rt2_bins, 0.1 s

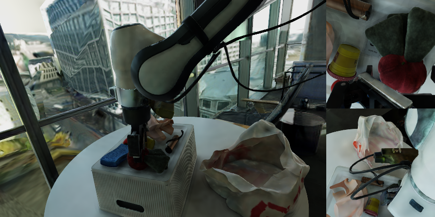R 606 278 204, 15 -1 -99, -78 62 -12, 85. Camera 175 449 498, 80 -50 -34, -56 -82 -11

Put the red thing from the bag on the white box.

0 119 125 143 128 128 128 0
